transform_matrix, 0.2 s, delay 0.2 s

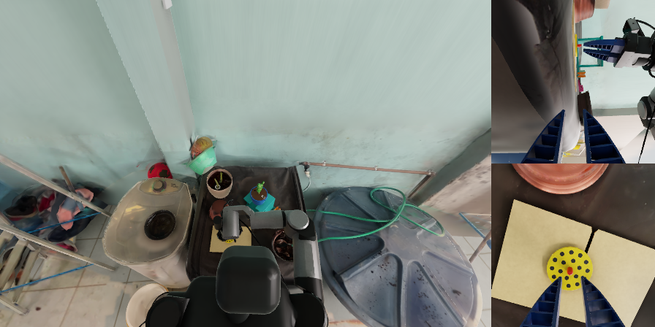R 339 61 40, 19 8 -98, 35 -94 -1, 23. L 102 131 3, 90 -44 -1, -1 -3 100, 21. Camera -51 -15 1063, 67 0 -75, 2 -100 1
right matrix: 0.916 0.351 0.193 0.339 0.341 -0.936 0.085 0.061 0.210 -0.012 -0.978 0.040; gripper: 0.023
left matrix: 0.444 -0.008 0.896 0.102 0.896 -0.030 -0.444 0.131 0.031 1.000 -0.006 0.003; gripper: 0.021

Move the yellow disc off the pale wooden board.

right matrix: 0.917 0.350 0.191 0.342 0.340 -0.937 0.085 0.065 0.209 -0.012 -0.978 0.031; gripper: 0.024
left matrix: 0.443 -0.007 0.896 0.102 0.896 -0.031 -0.443 0.131 0.031 0.999 -0.007 0.003; gripper: 0.020
